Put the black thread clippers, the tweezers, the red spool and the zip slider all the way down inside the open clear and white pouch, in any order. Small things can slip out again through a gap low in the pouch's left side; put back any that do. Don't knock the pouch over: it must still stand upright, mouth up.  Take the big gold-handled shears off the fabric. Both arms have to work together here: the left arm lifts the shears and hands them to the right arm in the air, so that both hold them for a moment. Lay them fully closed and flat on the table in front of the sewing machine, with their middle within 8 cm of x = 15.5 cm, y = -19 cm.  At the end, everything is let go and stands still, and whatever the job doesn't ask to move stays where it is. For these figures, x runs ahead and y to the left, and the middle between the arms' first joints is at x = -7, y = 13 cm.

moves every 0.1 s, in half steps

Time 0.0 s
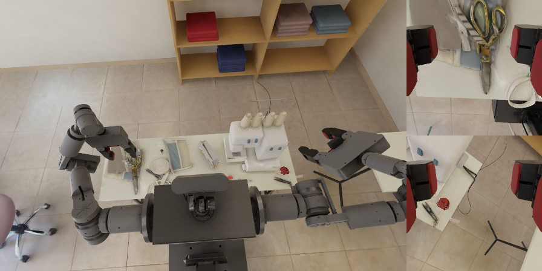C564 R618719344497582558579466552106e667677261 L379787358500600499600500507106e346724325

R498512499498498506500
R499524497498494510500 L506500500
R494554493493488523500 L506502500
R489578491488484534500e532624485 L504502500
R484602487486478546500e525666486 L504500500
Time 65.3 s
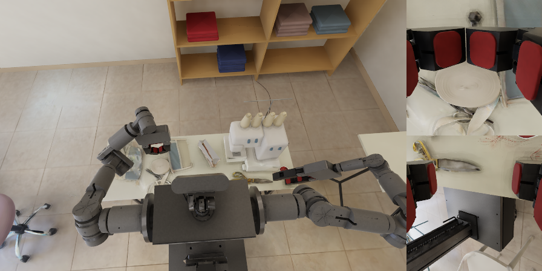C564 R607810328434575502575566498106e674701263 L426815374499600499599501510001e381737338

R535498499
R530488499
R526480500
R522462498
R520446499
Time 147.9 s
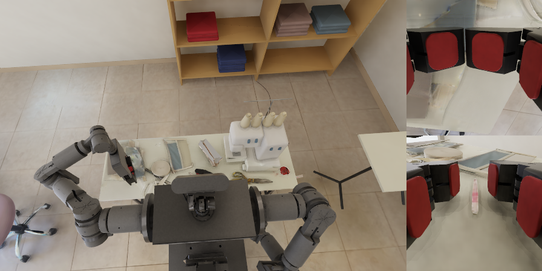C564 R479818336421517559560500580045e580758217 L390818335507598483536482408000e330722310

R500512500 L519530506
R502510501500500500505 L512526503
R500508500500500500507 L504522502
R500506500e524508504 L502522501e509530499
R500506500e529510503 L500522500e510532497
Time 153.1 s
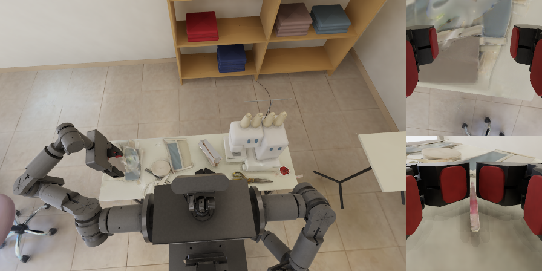C564 R479815337421518559560500580002e590761218 L373797347510600502517501401106e321712296

R502452496
R502472496
R501486498
R499494497
hold
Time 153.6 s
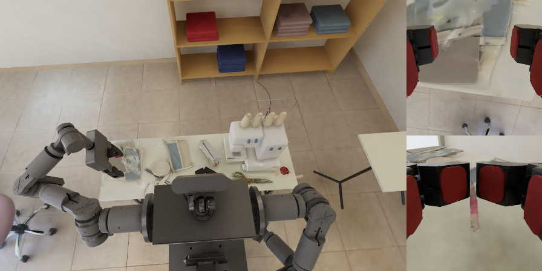C564 R479810336421518559560500580002e593758216 L373797347510600502517501401106e321712296

hold
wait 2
R505496489
R510494476
R543492459498496499500
R571490449497492501500
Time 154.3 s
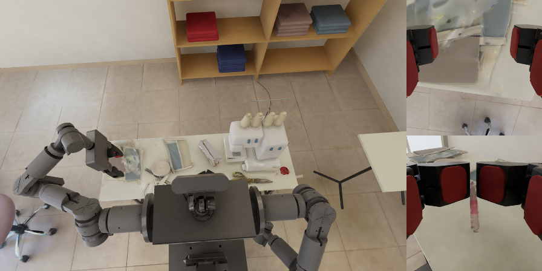C564 R485808330420517557558500581002e599754213 L373797347510600502517501401106e321712296

R598494451497484501500
R619496462497480501500
R628496466497478501500
R628492468496476500500
R625480473494474493500
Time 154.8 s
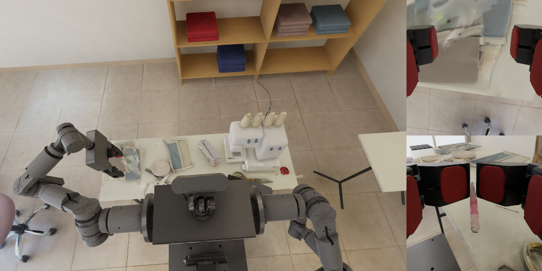C564 R517807320411520540542505591002e632747220 L373797347510600502517501401106e321712296

R625468480494474489500e623446553
R614446490490474481500e625420564
R610430502487474473500
R585408513485470463500
R566398525484468455500
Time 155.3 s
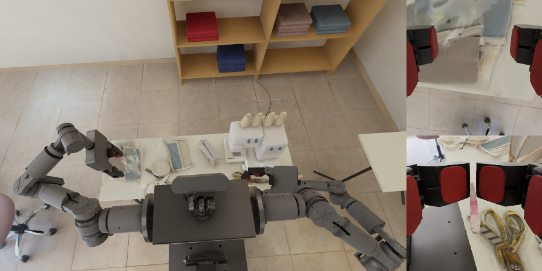C564 R545788322412545514520509598002e664717246 L373797347510600502517501401106e321712296

R515392532485464446500e572276741
R473388539484462439500e484220783
R437408548495464433500e377200769
R408422566506466431500e281222724
R393456573523472434500e238278654
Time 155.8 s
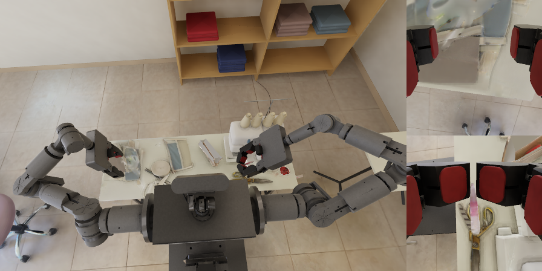C564 R536765337445583493499508600002e649659300 L373797347510600502517501401106e321712296

R387484577534476438500e225338586
R403512579543480448500e247398526
R421528578546484456500
R425530577547486459500
R427530578546486462500
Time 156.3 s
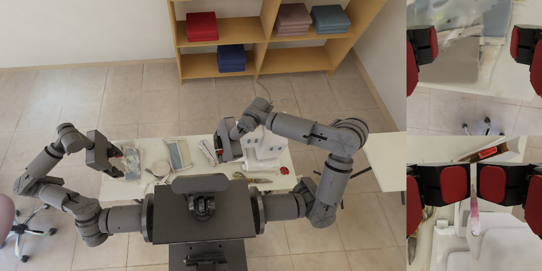C564 R511769358485596524480473594002e587635305 L373797347510600502517501401106e321712296

R441528565537488468500
R454524550530492475500
R472516532519494484500e420528485
R481508520511496489500e456522502
R492506510505498493500
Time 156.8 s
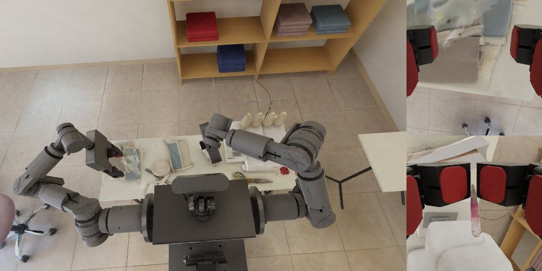C564 R501772369499590544468458585002e560641298 L373797347510600502517501401106e321712296

hold
hold
hold
R493510497498500504490
R485522494498498506499
R483530495498498506499
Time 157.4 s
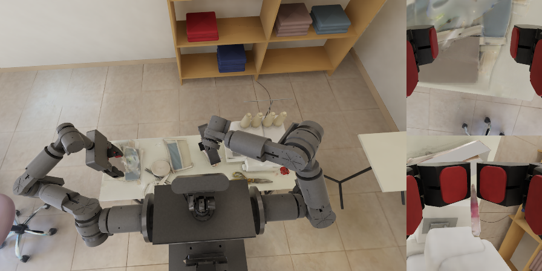C564 R499775369497590543468458585002e559642299 L373797347510600502517501401106e321712296

R486536497498498506499
R492532499e502508527
R498524499e500508526
R501514503
hold
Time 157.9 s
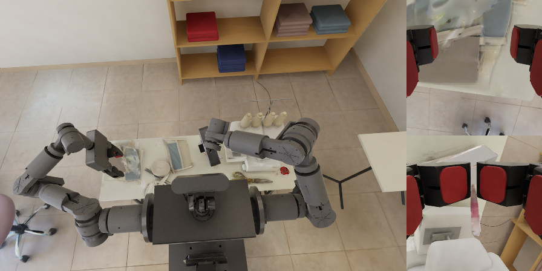C564 R498782369495591542469459585002e558643303 L373797347510600502517501401106e321712296

R500494500500500500534
R500488500500500500534
R500482500500500500540
R499478502500500500518
R496480505500500500531e513498516
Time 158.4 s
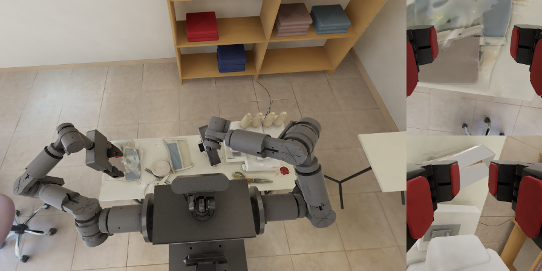C564 R498778368495591542469459586066e560643303 L373797347510600502517501401106e321712296

R495482507500500500530e511502520
R495474507500500500530
R497466507500500500533
R498468506500500500506
R498472504
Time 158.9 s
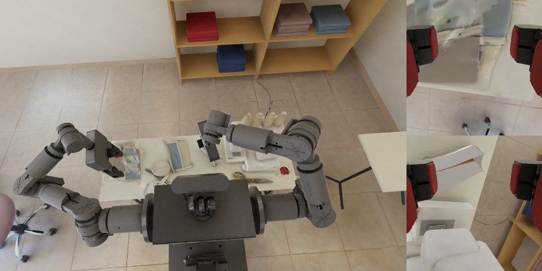C564 R497771370495591542469459586106e563642306 L373797347510600502517501401106e321712296

R508480501496496500500
R520488499491494501500e545500542
R530486499484492502500e566504561
R541484500478488502500
R542482498475488503500
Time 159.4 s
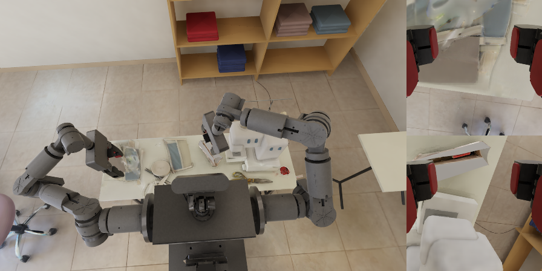C564 R504766370491595529462470588106e576642317 L373797347510600502517501401106e321712296

R540482497477490504500
R529488497484492502500
R520492499489496500500
R509496499e503500499
Re499494493
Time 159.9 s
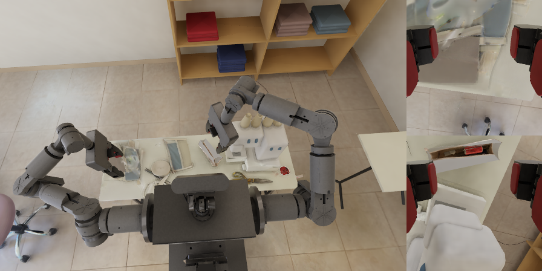C564 R509763369489598517458480589106e584645324 L373797347510600502517501401106e321712296

hold
hold
hold
hold
hold
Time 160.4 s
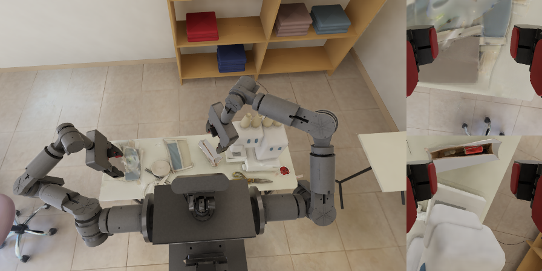C564 R509763369489598517458480589106e584645323 L373797347510600502517501401106e321712296

hold
hold
hold
hold
hold
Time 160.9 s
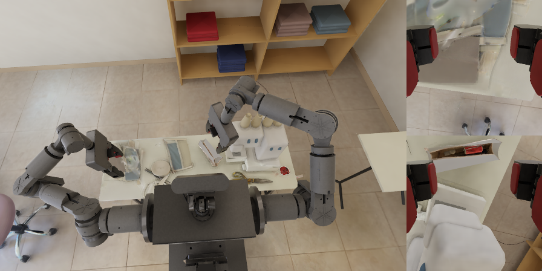C564 R509763369489598517458480589106e584645323 L373797347510600502517501401106e321712296

hold
hold
hold
hold
hold
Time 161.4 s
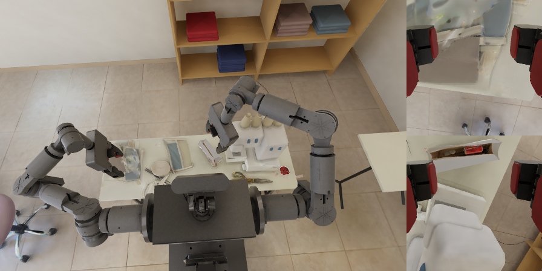C564 R509763370489598517458480589106e584645323 L373797347510600502517501401106e321712296

done
